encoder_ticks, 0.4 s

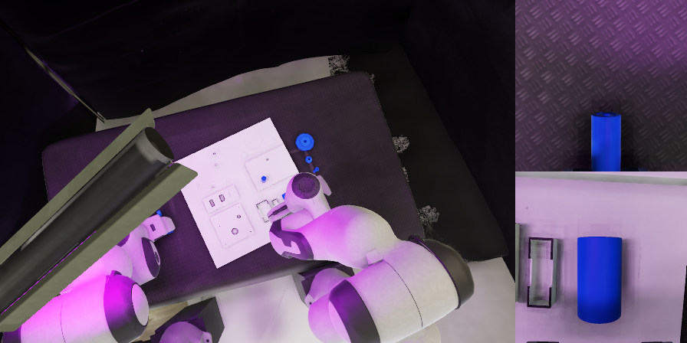R joints 4 -3 1 -173 0 166 40, 286 -225 78, -7 -1 -100, 18 -98 -1, 40. L joints -2 18 1 -162 -8 180 44, 348 259 18, 0 0 -100, 15 -99 0, 13. Camera 194 -61 1257, 20 -7 -98, -32 -95 0
2089,2014,2063,78,2042,3937,2504,40,2024,2254,2061,210,1961,4092,2544,13

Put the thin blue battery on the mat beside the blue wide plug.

2089,2014,2063,78,2042,3937,2504,42,2035,2279,2046,223,1962,4108,2549,0
